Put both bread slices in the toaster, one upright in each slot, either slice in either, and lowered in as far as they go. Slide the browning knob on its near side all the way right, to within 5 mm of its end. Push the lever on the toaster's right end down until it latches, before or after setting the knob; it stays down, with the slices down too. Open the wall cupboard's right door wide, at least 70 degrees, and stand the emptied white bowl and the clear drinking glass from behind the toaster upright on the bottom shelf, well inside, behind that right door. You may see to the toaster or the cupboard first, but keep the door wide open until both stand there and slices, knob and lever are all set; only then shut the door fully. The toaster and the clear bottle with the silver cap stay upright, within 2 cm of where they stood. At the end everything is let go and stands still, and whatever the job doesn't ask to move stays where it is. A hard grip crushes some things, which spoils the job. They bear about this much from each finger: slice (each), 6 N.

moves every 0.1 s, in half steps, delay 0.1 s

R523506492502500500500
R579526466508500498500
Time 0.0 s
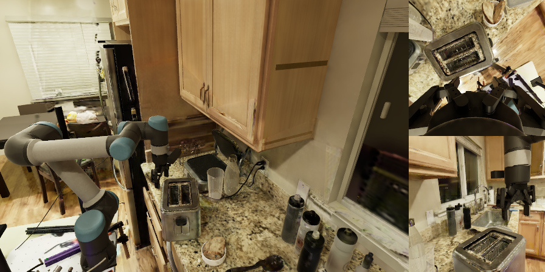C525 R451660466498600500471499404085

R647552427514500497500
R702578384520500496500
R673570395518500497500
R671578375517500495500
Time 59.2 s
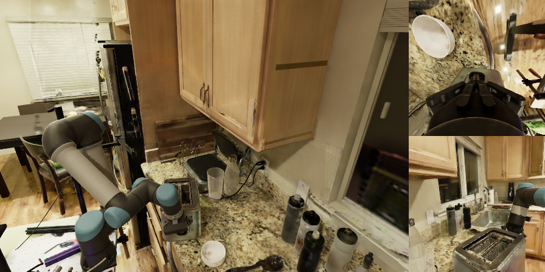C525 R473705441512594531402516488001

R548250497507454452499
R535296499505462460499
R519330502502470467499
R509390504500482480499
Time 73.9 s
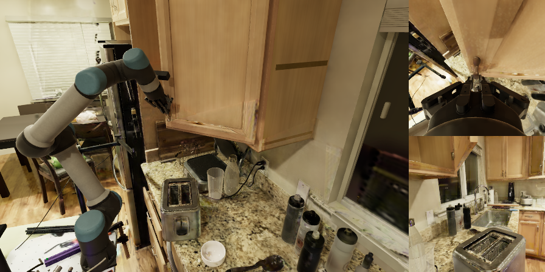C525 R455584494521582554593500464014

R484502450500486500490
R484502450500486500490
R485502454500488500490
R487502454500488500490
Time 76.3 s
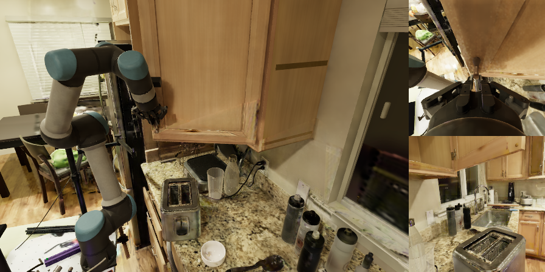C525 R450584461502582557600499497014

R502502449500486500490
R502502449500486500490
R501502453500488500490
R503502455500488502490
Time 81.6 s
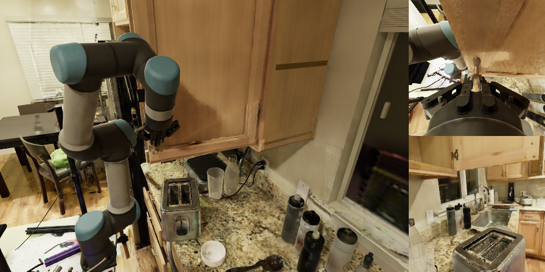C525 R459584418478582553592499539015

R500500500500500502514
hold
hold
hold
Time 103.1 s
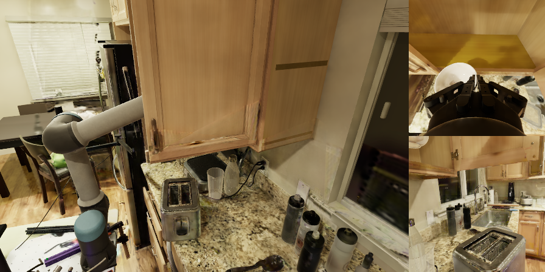C525 R509586514564570531543500410007

R506496499
R506500499
R504502501
R504502501
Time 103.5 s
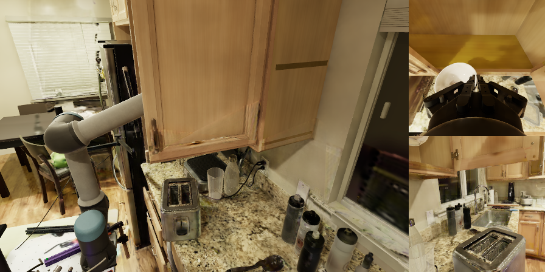C525 R509584514564570530543500410007

R504502501
R502502500
hold
hold
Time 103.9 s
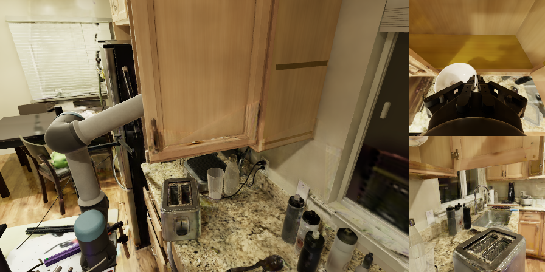C525 R510584514564571530542500409007

hold
R509498504
R541496521
R581492541
R627494567
R664500589
R683514605
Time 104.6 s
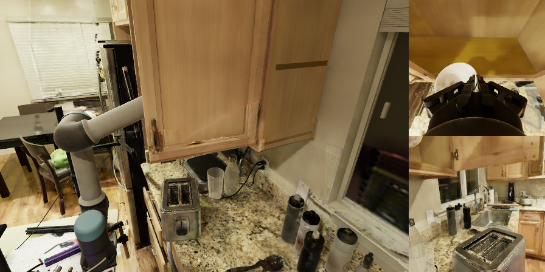C525 R518584518564571530543500409007

R684528609
R664536603
R628536583
R584528557
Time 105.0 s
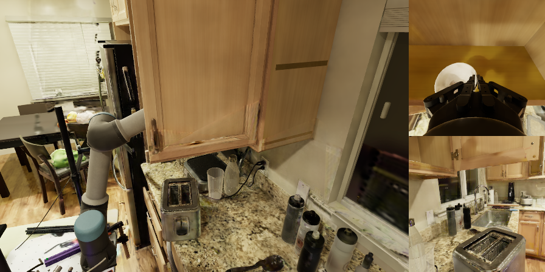C525 R539586530564571530543500409007

R549518533
R526510517
R512506508
R505502505
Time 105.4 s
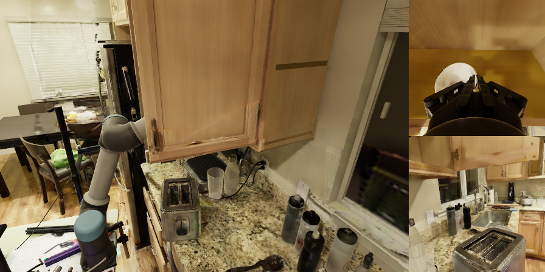C525 R547589535564571530543500409007

hold
hold
hold
hold
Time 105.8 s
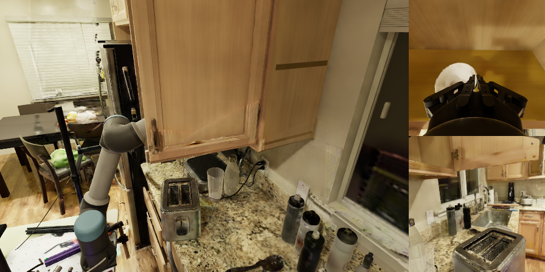C525 R548589536564571530543500409007

hold
R500502498
R500504498
R500506500
R500506500
R500506500
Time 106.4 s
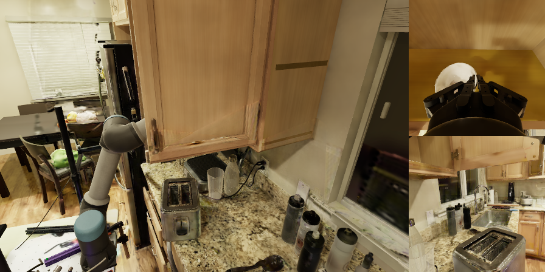C525 R548590536564571530543500409007

R500504500
R500504500
R500502498
R500502498
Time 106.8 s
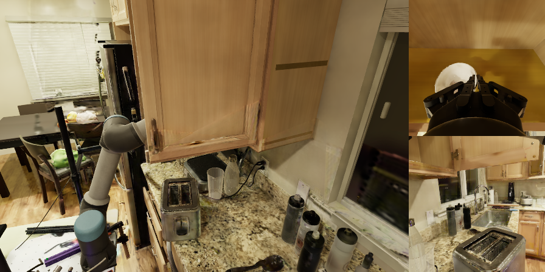C525 R549591536564571530543500409007

R500502498
R500502498
R500502498
R500502498
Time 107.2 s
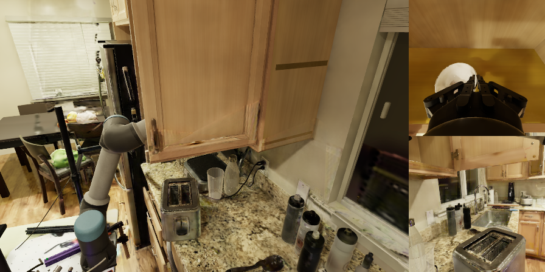C525 R549592536564571530543500409007

R500504498
hold
hold
hold
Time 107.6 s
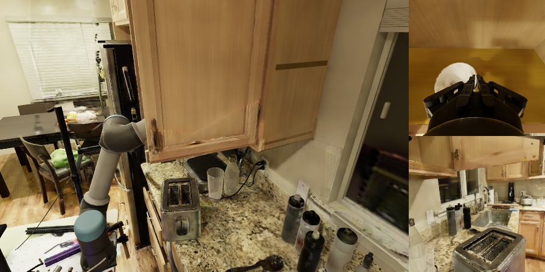C525 R549592536564571530542500409007

hold
hold
R498500498500500500519
R500500500500500500519
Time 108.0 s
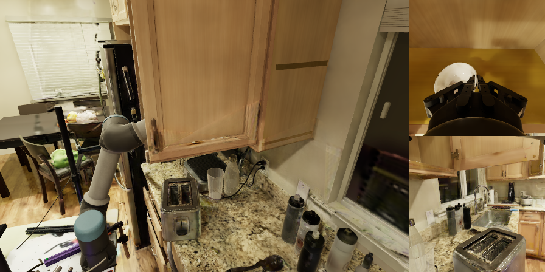C525 R549592536564571530542500409007

R500500500500500500519
R500500500500500500519
R500500500500500500515
hold
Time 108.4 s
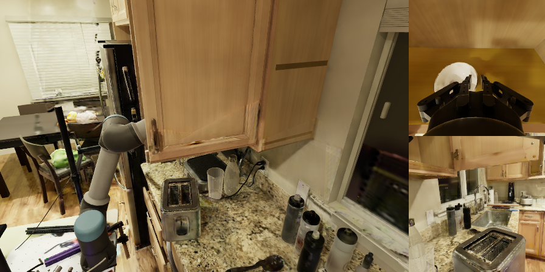C525 R549593536564571530542500409025

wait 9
R493488497
R487480494
R480472490
R473464489
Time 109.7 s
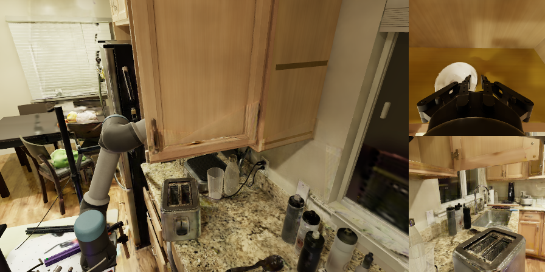C525 R548592536564571530542500409026

R471462487
R469460486
R469458486
R469458486
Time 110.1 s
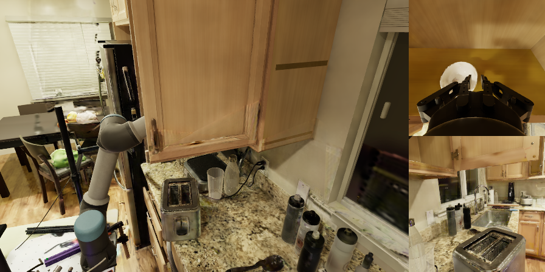C525 R545588535564571530542500409026

R477468488
R484476491
R491486494
R495490497
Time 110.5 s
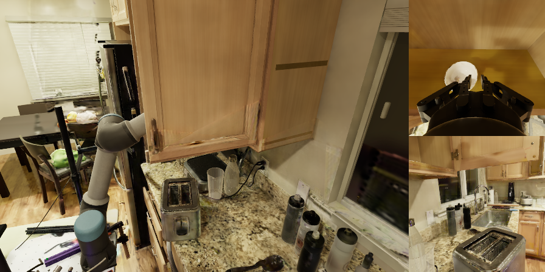C525 R542584533564571530542500409026

R496494499
R498494498
R498496498
hold
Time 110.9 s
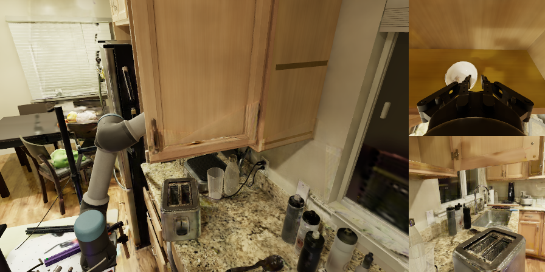C525 R542584533564571530542500409026

hold
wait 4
R496502501500502500500
R483500497501510496500
R464500491500520492500
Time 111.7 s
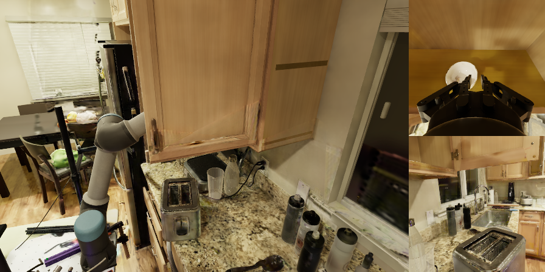C525 R541583533564571530542500409026

R437498482503534483500
R408498469506546477500
R379498452510556469500
R353500435517564462500
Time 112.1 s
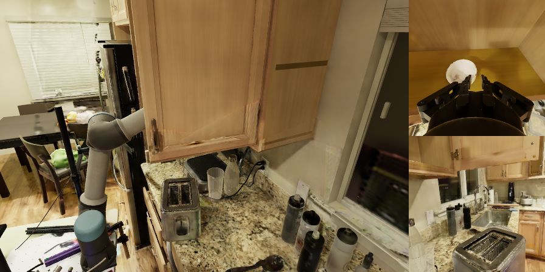C525 R535583531571566522531498405026

R333504418522566457500
R321510404528568454500
R317518395532564455500
R325524393532558457500
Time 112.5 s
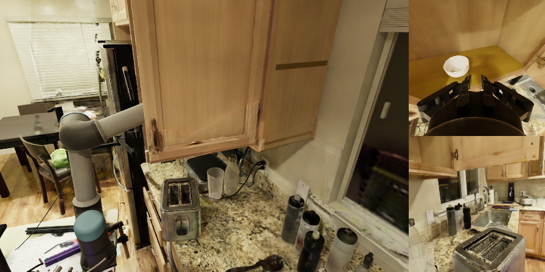C525 R517583522585552505504503400026

R345526402530548464500
R381522423523534471500
R421516448517522480500
R454512470510512488500
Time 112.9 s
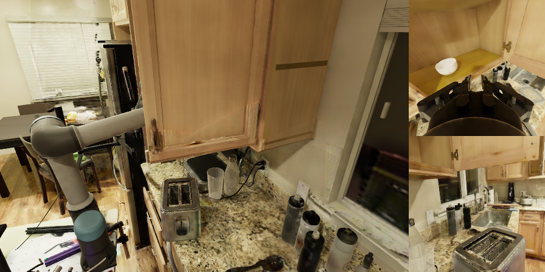C525 R498585510592538492485516402026

R475508485505506495500
R489506494
R494504499
hold
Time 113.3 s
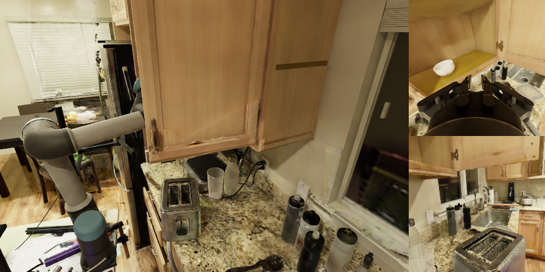C525 R494586507593535490482520404026

hold
hold
R509514506500502502500
R531550525499506506500
R563604551496512513500
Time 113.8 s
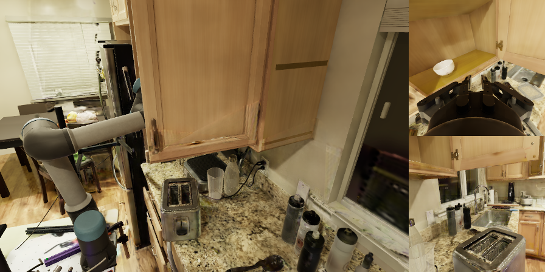C525 R494587507593535489482520404026

R593672582494520520500
R616738606488526525500
R595702590490522520500
R597744599488526521500
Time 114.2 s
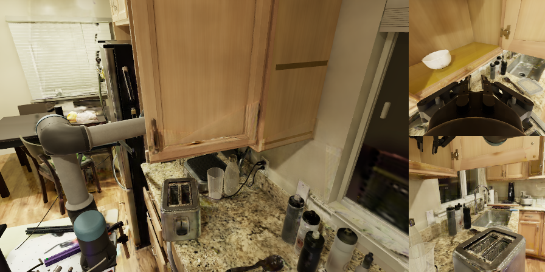C525 R503604516589541482474516405026

R569684572490520514500
R571728582487524515500
R566766589483526516500
R552722571484520513500
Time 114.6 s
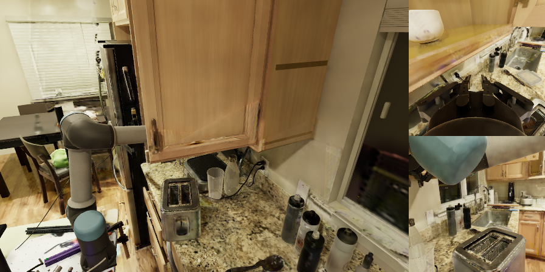C525 R513630526584547472463510407026

R545748573482522512500
R533746565480520510500
R524694548485516505500
R516680542485514505500
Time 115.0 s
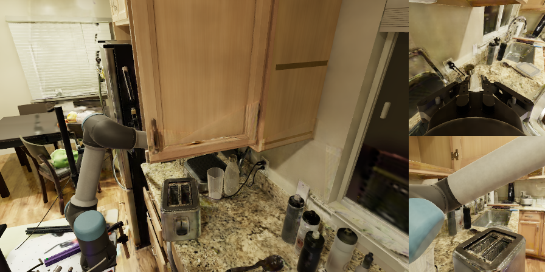C525 R518659535578548461455501411026

R510640531488510502500
R506598521492506502500
R505564513494504501500
R503536507
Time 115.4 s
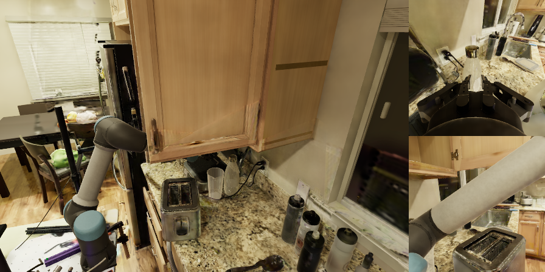C525 R519676539576547455451496413026

R505520505
R505510503
R505506503
R504504501
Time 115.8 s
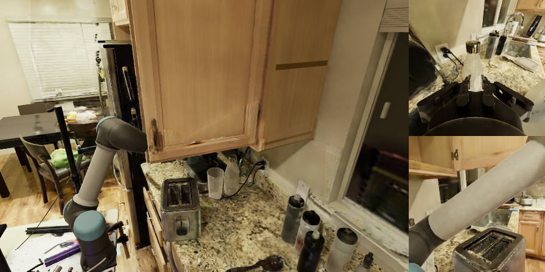C525 R519679539575547454450495414026

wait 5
R502506498
R504514497
R506520497
R505524495
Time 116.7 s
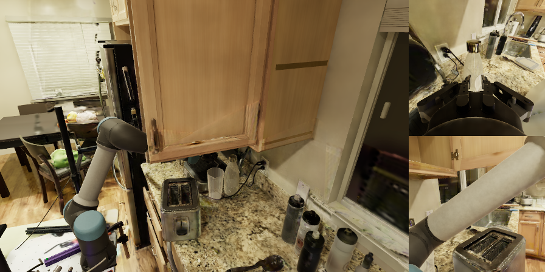C525 R520680539575547454450495414026

R505524495
R505524495
R505522495
R505522495
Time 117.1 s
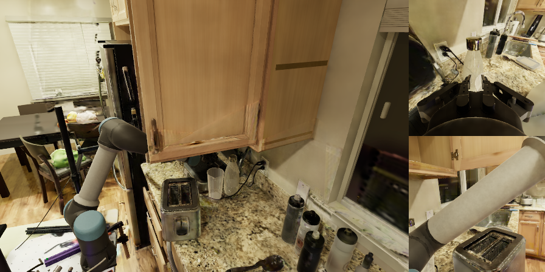C525 R521683539575547454450495414026

R503520495
R503520495
R502518498
R502516498
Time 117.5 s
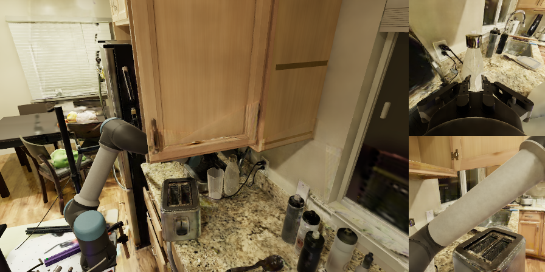C525 R522685538575547454450495414026

R502514498
R502514498
R502512498
R502512498
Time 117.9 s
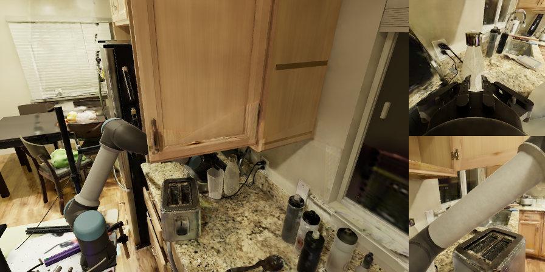C525 R522686538575547454450495414026

R502512498
R501512496
R501512496
R501512496
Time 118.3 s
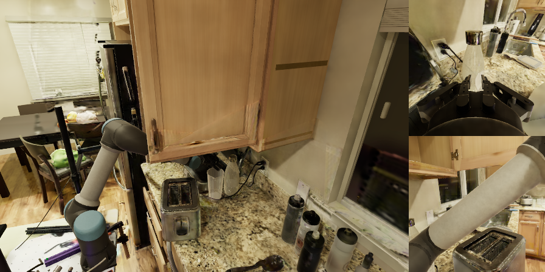C525 R522687538575547454450495414026

R502512498
R500512498
R500512498
R500510498
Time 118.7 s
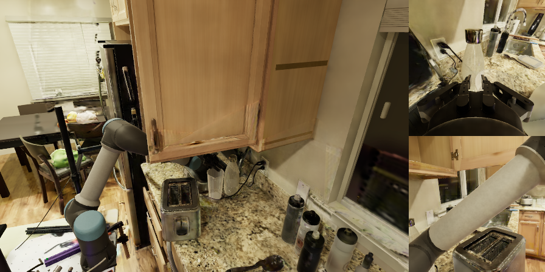C525 R523688538575547454450495414026

R500508498
R500506498
R500504498
R500504498
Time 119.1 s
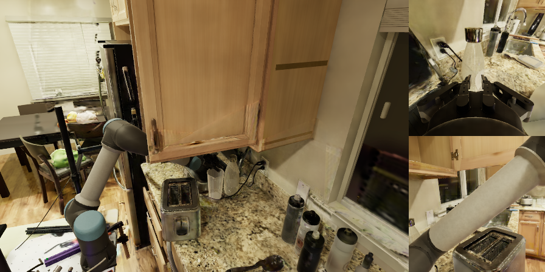C525 R523689538575547454450495414026

hold
hold
hold
hold
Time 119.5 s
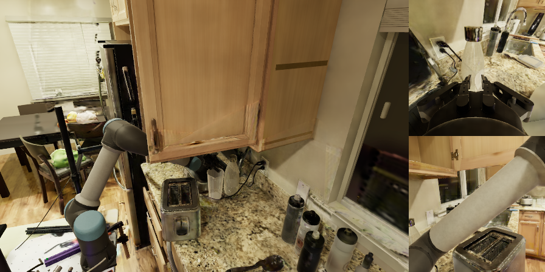C525 R523689538575547454450495414026

hold
R500500500500500500474
R500498500500500500474
R500500500500500500474
hold
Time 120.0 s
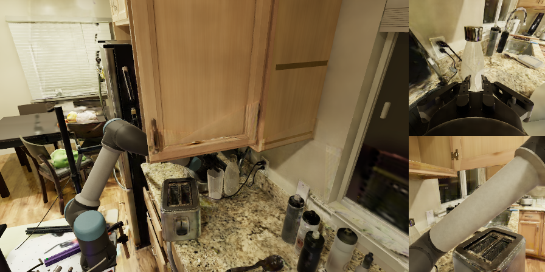C525 R523689538575547454450495414022

R500500500500500500482
R500500500500500500492
R500498500500500500492
R500498500500500500492
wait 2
R500498500
R500498500
R500498500
R500498500
R500486500
R500474500
R500464502
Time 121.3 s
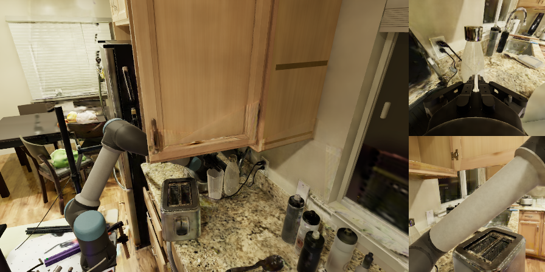C525 R523689537575547453450494414008

R500454502
R500448502
R500456502
R500466502
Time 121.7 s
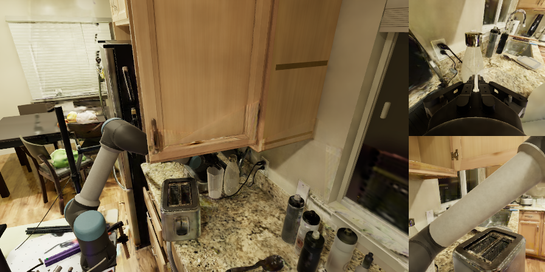C525 R523685538575547453450494414008

R500476502
R500484500
R500488500
R500494500
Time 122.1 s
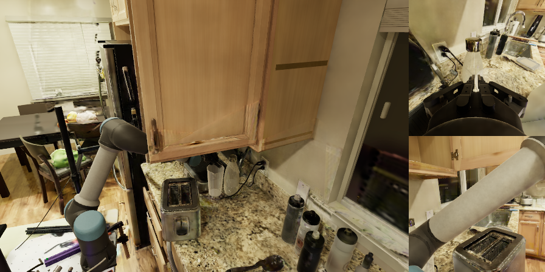C525 R523682538575547453450494414008

hold
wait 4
R500504500
R500504500
R498504500
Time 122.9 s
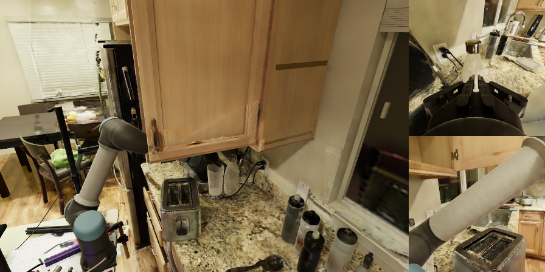C525 R523681538575547454450495414008

R498504500
R494474499500496502492
R478396492502490502492
R453294477505478503492
R455304478504480501492
R425234458506472501492
R438292463504478499492
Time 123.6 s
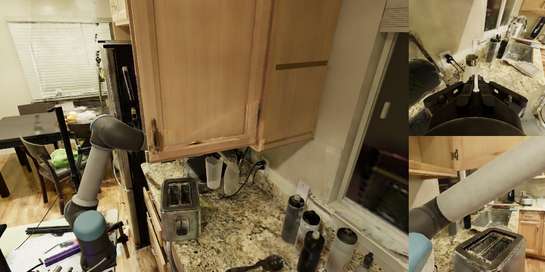C525 R519664536578548459455496411008

R412250444504472499492
R430310454504478499492
R413296441504474497492
R418324445502478498492
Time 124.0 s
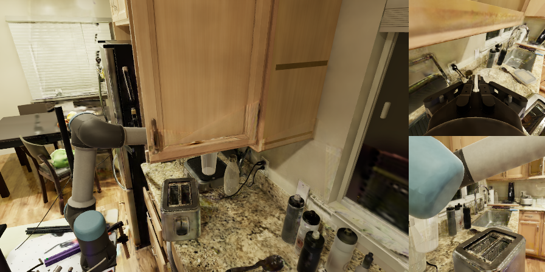C525 R510637531581549468465498406008

R437370457502484498492
R455414470500488498492
R474452481500494498492
R488476490
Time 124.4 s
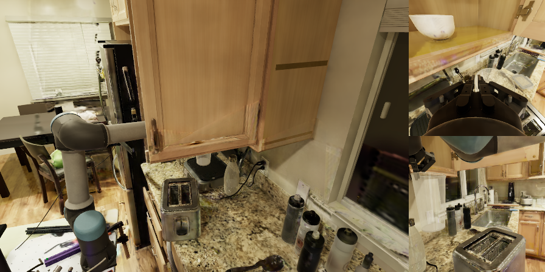C525 R503620526584548475472499404008

R493488493
R497494496
R497496496
hold
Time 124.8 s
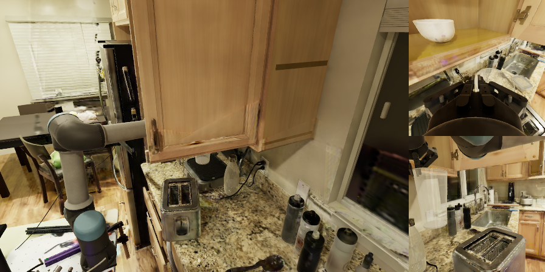C525 R501618525585548476473499404008

hold
hold
R506494501500498502492
R518472499501492506492
R534440497502480510492
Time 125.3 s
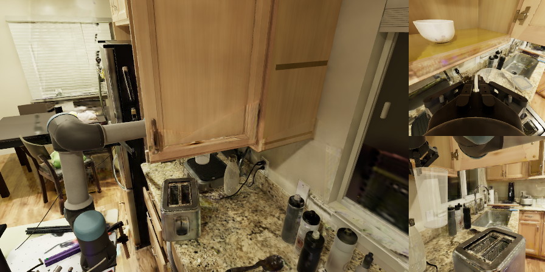C525 R501618525585548476473499404008

R549396492503468514492
R559352487505456513492
R559310478502444512492
R550276472501434506492
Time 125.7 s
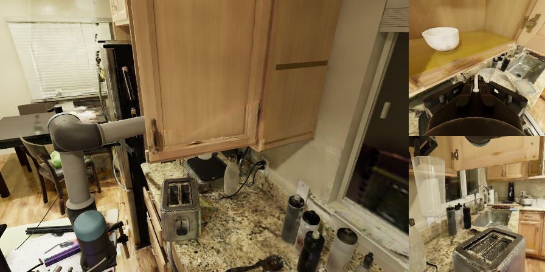C525 R507608524584552486485499401008

R532254465500430498492
R509246462498428490492
R498302470498446488492
R484316470497450484492
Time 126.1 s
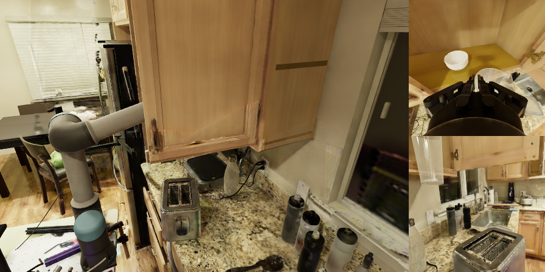C525 R512581521584553510512499401008

R477342474495458485492
R477372478495468487492
R481410485496478491492
R488444490498486492492
